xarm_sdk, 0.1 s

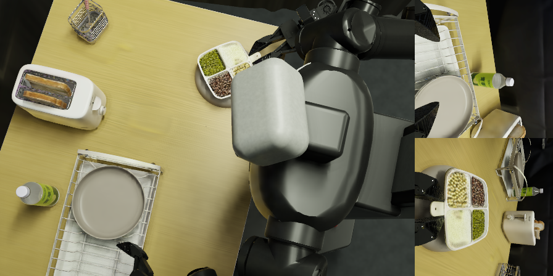R 144 -340 62, 71 59 -38, 63 -77 -1, 22. L 377 340 232, 78 -21 -58, -25 -97 1, 92. Camera 157 181 1353, 5 -18 -98, -97 -25 0
right.set_servo_cartesian([144.2, -339.7, 61.7, -179.0, -67.9, 38.4])
right.set_gripper_position(205)
left.set_servo_cartesian([376.8, 340.2, 231.7, 179.3, -54.4, -14.2])
left.set_gripper_position(850)

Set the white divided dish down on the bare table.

right.set_servo_cartesian([144.9, -339.6, 77.9, -179.8, -68.1, 39.2])
right.set_gripper_position(0)
